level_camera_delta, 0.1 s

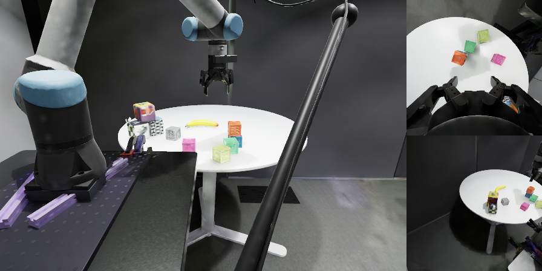R 57 202 1027, 0 100 0, -91 0 -40, 85. Camera 436, 0 36 93, 100 0 0

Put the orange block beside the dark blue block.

R562563495500537500500
